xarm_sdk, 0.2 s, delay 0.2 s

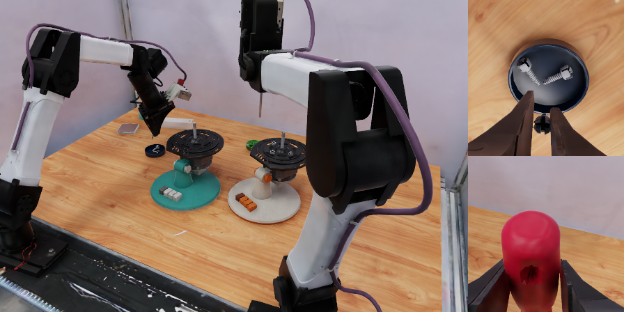R 402 -109 370, 98 17 -2, 17 -98 -1, 28. L 475 239 77, 27 -24 -93, -73 -68 -3, 10. Camera -369 -308 585, 81 28 -52, 33 -94 1
right.set_servo_cartesian([401.9, -109.1, 369.6, -159.5, -88.9, -10.5])
right.set_gripper_position(276)
left.set_servo_cartesian([475.1, 238.5, 77.2, -177.9, -21.1, -47.6])
left.set_gripper_position(96)

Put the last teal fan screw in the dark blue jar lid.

right.set_servo_cartesian([402.0, -109.3, 369.6, -154.1, -89.0, -15.9])
right.set_gripper_position(0)
left.set_servo_cartesian([472.0, 240.2, 71.3, -180.3, -21.2, -49.4])
left.set_gripper_position(44)
